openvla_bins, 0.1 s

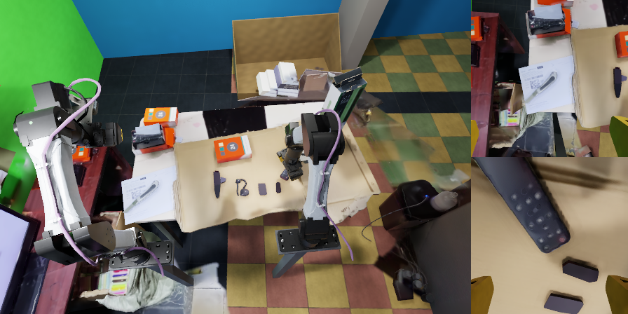R 226 50 1169, -2 49 87, 37 81 -45, 78. L -392 -55 763, -5 3 100, 99 -9 5, 93. Camera 1136, -2 -50 -86

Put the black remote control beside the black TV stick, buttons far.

133 122 131 128 123 123 217 128 128 128 128 128 128 255
